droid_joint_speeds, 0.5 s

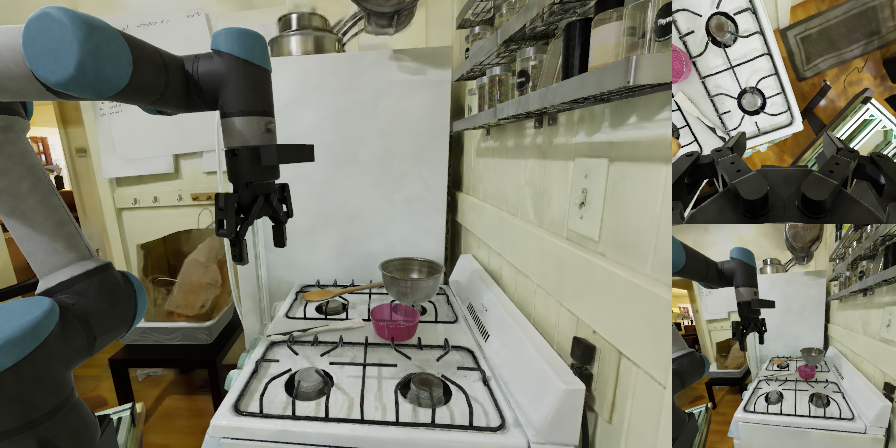R joints -200 -114 117 -94 -90 18, 349 13 287, 1 -1 -100, -62 -79 0, 85. Camera 372 -487 429, 18 96 -21, 98 -19 -4

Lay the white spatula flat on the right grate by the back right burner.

[0.54, 0.64, 0.00, -0.62, 0.00, -0.11, 0.00]
